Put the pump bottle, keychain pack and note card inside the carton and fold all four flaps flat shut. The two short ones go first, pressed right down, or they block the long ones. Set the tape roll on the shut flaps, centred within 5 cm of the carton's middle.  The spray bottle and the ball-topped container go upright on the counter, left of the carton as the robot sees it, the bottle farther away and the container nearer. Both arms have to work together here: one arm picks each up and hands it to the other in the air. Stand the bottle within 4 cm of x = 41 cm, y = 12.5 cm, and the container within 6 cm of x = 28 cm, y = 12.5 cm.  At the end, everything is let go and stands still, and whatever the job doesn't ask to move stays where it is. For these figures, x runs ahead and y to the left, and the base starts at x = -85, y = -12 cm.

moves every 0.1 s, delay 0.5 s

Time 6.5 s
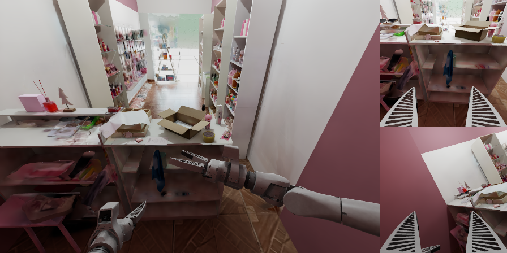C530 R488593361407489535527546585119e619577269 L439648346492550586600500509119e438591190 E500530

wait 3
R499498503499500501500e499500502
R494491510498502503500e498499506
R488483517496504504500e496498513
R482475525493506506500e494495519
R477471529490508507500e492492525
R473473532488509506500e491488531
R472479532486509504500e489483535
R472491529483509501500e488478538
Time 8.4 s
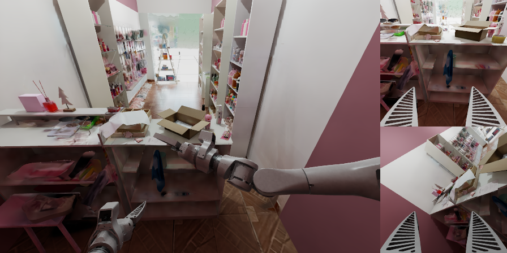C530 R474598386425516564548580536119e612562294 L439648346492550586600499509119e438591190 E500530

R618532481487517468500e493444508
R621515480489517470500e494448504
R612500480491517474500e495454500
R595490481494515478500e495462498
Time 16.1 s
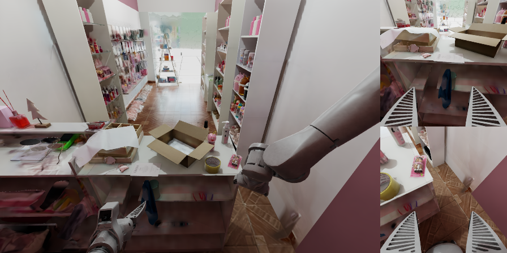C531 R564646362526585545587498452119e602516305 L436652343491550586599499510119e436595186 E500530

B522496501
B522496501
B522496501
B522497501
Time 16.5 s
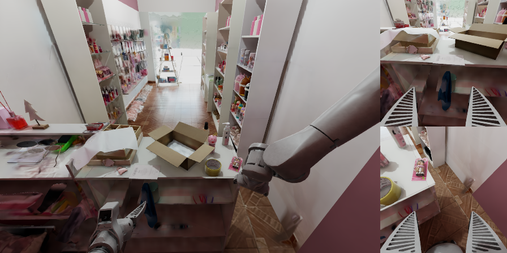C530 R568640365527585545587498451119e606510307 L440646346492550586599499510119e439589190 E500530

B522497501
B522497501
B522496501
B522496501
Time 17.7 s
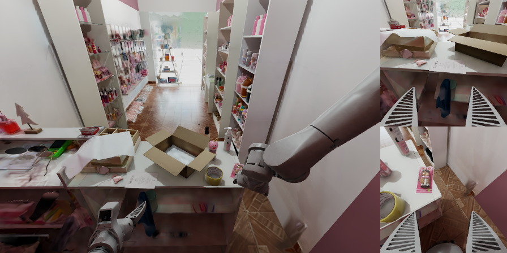C530 R569643368526585545588498452119e606514311 L440649348491550586599499511119e441592192 E500530

B522496501
B522496501
B522496501
B522496501
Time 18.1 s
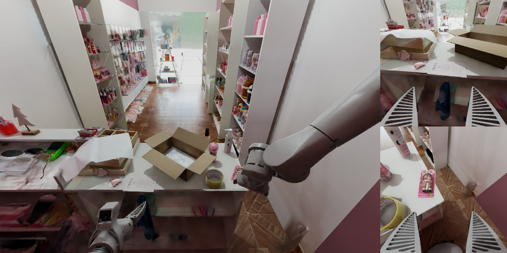C530 R567643365527585544587498450119e604514307 L438649347492550586600499509119e436592191 E500530

B522496501
B522496501
B522496501
B522497501
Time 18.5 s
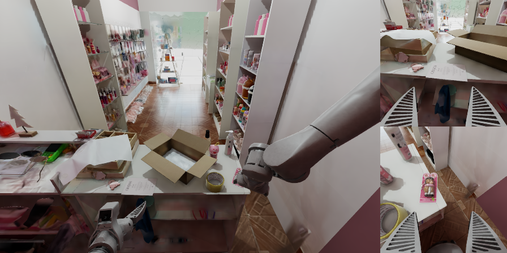C530 R567644367526585545588498452119e604515310 L438651347491550586599499510119e438594191 E500530

B522497501
B522497501
B522496501
B522496501
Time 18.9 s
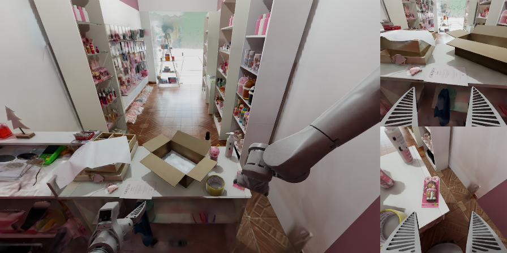C530 R568642366526585545587498451119e605513309 L439648347492550586599499510119e439592191 E500530

B522496501
B522496501
B522496500
B522496501
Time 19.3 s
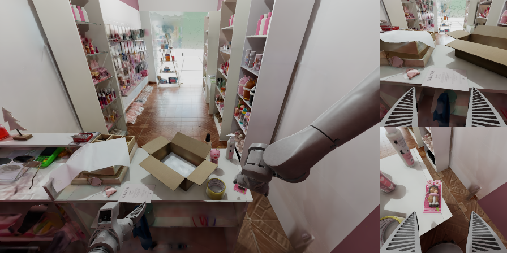C530 R566644364526585545588498452119e604515308 L438650345491550586599499511119e438594188 E500530

B522496501
B522497501
B522497501
B522497501
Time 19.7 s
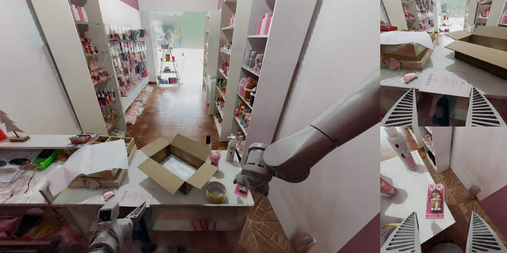C530 R571642361527585545587498451119e608513303 L443648342492550586600499510119e441591186 E500530

B522496501
B522496501
B517496501
B513497500
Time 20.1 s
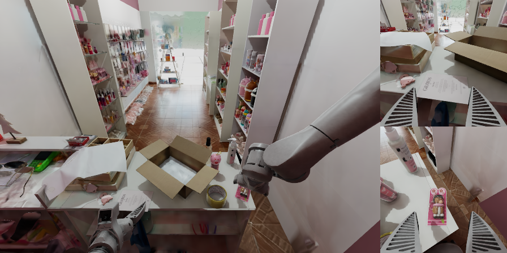C530 R568644365527585545587498451119e605515307 L439650346492550586600499510119e438593190 E500530

B508498500
hold
hold
hold
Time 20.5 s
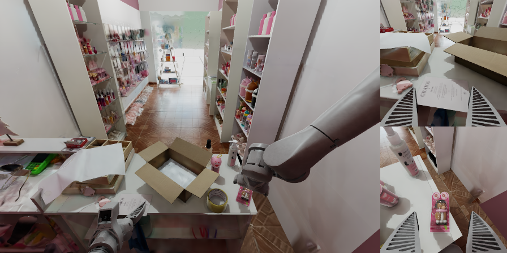C530 R566644363527585545587498451119e603515305 L437650345492550586600499509119e436593188 E500530

hold
E500590
E500590
E500550
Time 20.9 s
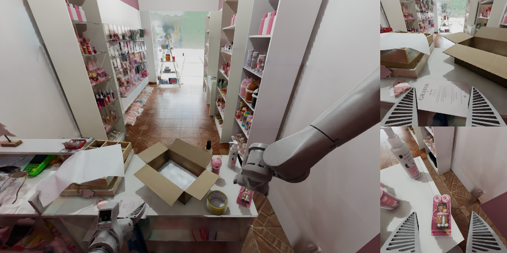C530 R568643364526585545587498451119e605514307 L439650345492550586599499510119e439593189 E500532

E500510
hold
hold
L499503505500500500460
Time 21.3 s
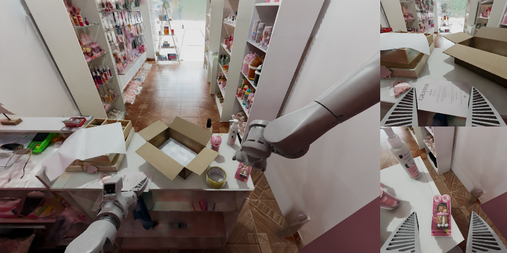C538 R568641363527585545587498451119e605512306 L439647344492550586600499510119e439590188 E500539

L499506510500500500460
L499508513500500500460
L499508514500500500460
L499508514500500500461
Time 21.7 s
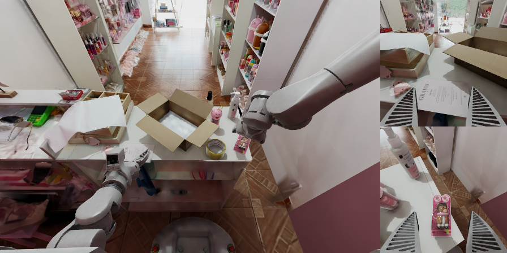C548 R566641362527585544587498450119e603511304 L437647344492550586600499509119e435590188 E500547

L499508514500500500484
L499508514
L499508513
L499505508
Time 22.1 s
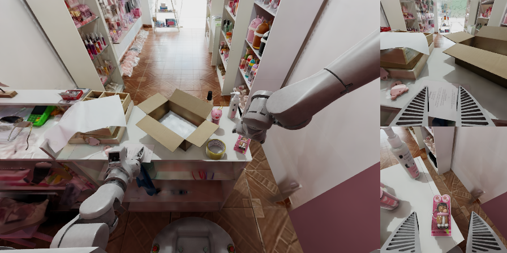C548 R566641362527585544587498450119e603511304 L437649348492550586600499509054e435593191 E500547

L500505503
L500508501
L500508500
L500507500
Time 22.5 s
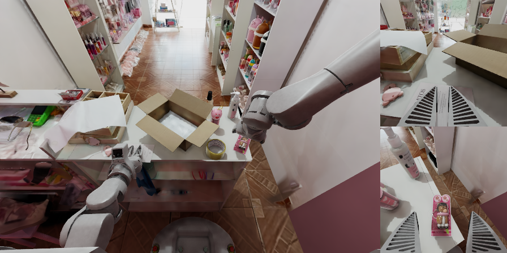C548 R566641362527585544587498450119e603511304 L437652353492550587600499510026e435596196 E500547

L501506500
L501505501
L501504494
L502503487
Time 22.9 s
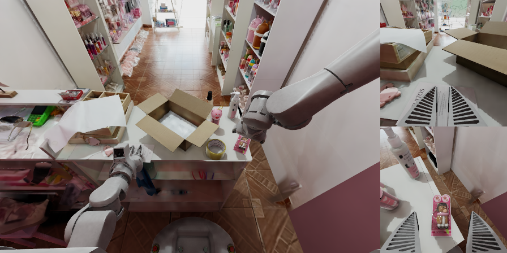C548 R566641362527585544587498450119e603511304 L436654354492550586600499510026e435597198 E500547

L502504482
L502504488
L502498494
L502491497
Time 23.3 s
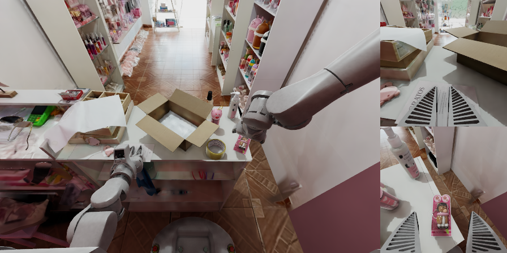C548 R566641362527585544587498450119e603511304 L436655354492549587600499510026e435597198 E500547

L501490498
L500493493
L500495488
L501497489
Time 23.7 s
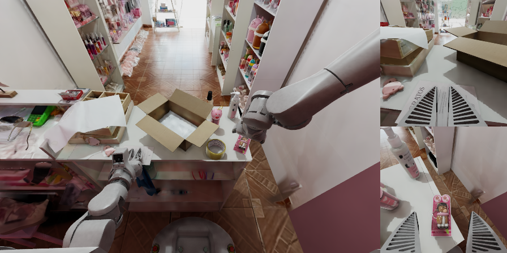C548 R566641362527585544587498450119e603511304 L436655350492549587600499510026e435595194 E500547

L501497489499500500512
L501496487499500500512
L500496485500500500508
L500497485
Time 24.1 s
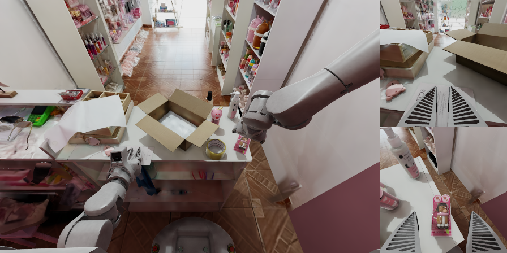C548 R566641362527585544587498450119e603511304 L436652349492549587600499509026e435594193 E500547

L500497487
L501497489
L501497490
L501497491
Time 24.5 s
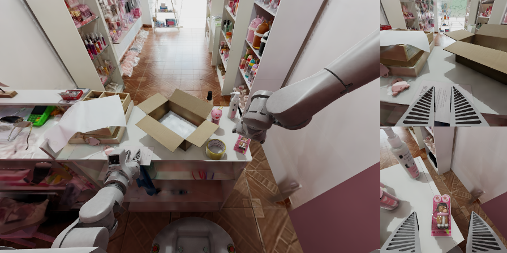C548 R566641362527585544587498450119e603511304 L437650345492550586600500509036e435591189 E500547

L501497492
L501498494
L501495492500500500509
L501492489500500500509
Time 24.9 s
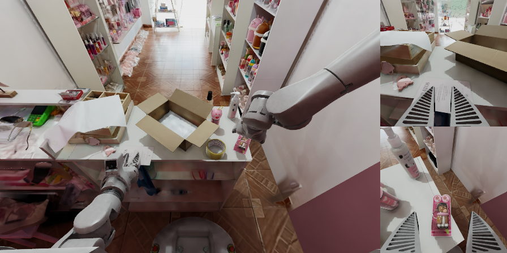C548 R566641362527585544587498450119e603511304 L436649340492550586600500510037e435587184 E500547

L501491487499500500505
L501492487
L500496490
L500500495
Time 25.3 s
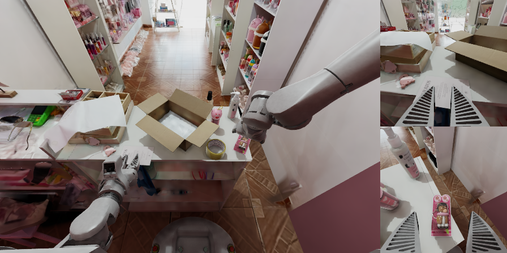C548 R566641362527585544587498450119e603511304 L436647337492550586600500510038e435585182 E500547

hold
hold
hold
L498501499500500501500e500499499
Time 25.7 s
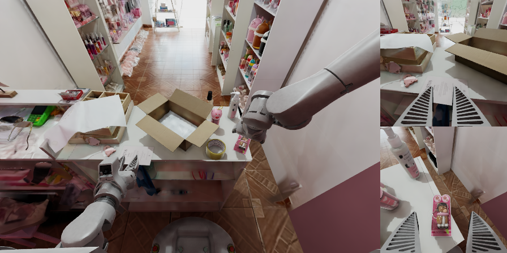C548 R566641362527585544587498450119e603511304 L437644333492550586600500510044e436581178 E500547

L492506498499500505500e497499500
L484514495498500511500e493500502
L477519494498501516500e488501504
L472520494497502520500e485502506
L469518495497503524500e482503508
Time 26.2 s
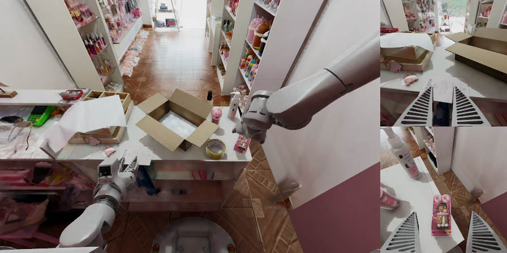C548 R566641362527585544587498450119e603511304 L436644332492550586600500510044e435580178 E500547

L470514497499505528500e480503509
L473509499500507531500e478502510
L479504501501510532500e477502511
L488498504503513533500e476501512
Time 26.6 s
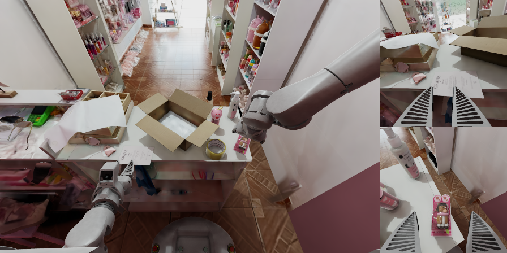C548 R566641362527585544587498450119e603511304 L429649330483550585598517509044e432580178 E500547

L500494506504515532500e476501514
L512493506505518531500e476500515
L522493505506520530500e477500515
L531498501506521528500e478499515
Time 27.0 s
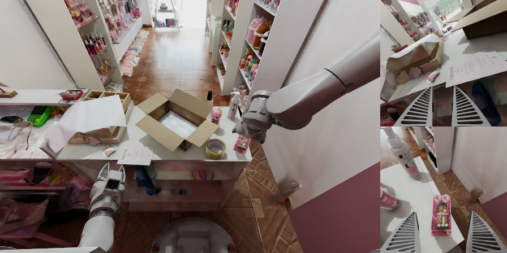C548 R566641362527585544587498450119e603511304 L417654329471541586584555502044e425581182 E500547

L538501497506522525500e480499515
L540505492505522521500e481498514
L540509488504522518500e483497513
L536511485503520515500e486497512
